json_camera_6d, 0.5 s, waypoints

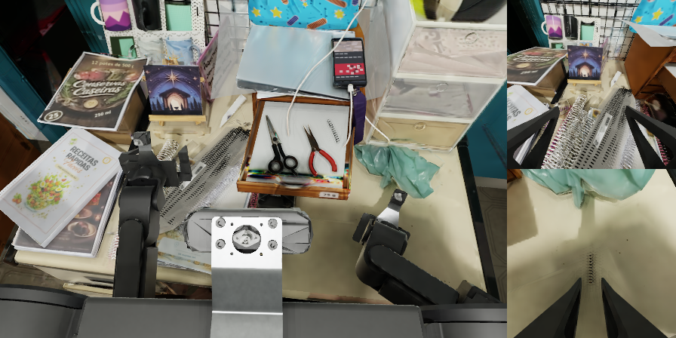R 295 150 830, 28 8 96, 87 40 -28, 29. L -207 -41 806, 4 -60 80, 100 -2 -7, 99. Camera 841, -4 -52 -85
{"right": {"position": [0.295, 0.150, 0.830], "rotation": [0.401, -0.915, -0.041, 0.873, 0.396, -0.285], "gripper": 0.029}, "left": {"position": [-0.207, -0.041, 0.806], "rotation": [-0.056, -0.796, -0.602, 0.997, -0.018, -0.069], "gripper": 0.099}}

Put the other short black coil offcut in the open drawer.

{"right": {"position": [0.304, 0.146, 0.847], "rotation": [0.395, -0.918, -0.046, 0.874, 0.390, -0.288], "gripper": 0.030}, "left": {"position": [-0.207, -0.041, 0.806], "rotation": [-0.056, -0.796, -0.602, 0.997, -0.018, -0.069], "gripper": 0.099}}
